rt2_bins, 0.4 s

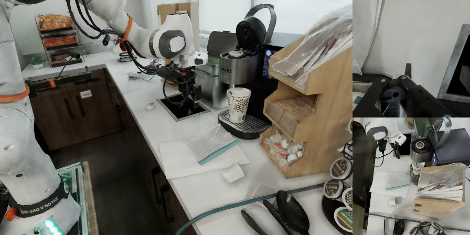R 567 161 99, 10 -1 -99, -10 99 -2, 66. Camera 206 -541 486, 33 80 -49, 90 -42 -9

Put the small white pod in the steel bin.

0 122 81 128 126 131 194 54
